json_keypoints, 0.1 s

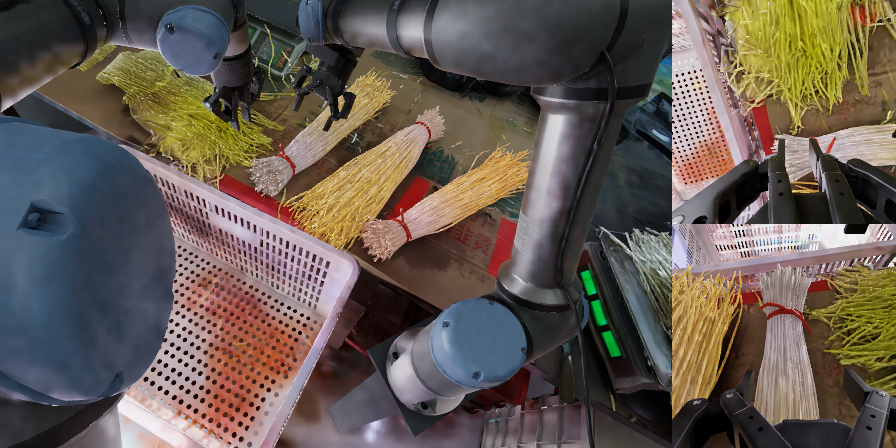R 582 -340 102, -26 53 -81, 90 44 0, 87. L 568 -172 162, 4 -9 -99, 41 -91 10, 26. Camera 9 1 690, 42 -38 -83, -46 -87 17
{"right": {"points": [612.8, -403.3, 199.2, 533.4, -363.0, 102.5, 629.8, -316.4, 102.0]}, "left": {"points": [563.5, -161.1, 281.3, 577.9, -193.1, 164.2, 559.1, -151.3, 159.6]}}

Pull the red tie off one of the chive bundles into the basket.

{"right": {"points": [612.8, -403.3, 199.2, 533.4, -363.1, 102.5, 629.8, -316.5, 102.0]}, "left": {"points": [539.3, -221.6, 241.8, 552.7, -250.3, 123.8, 532.9, -209.2, 120.4]}}
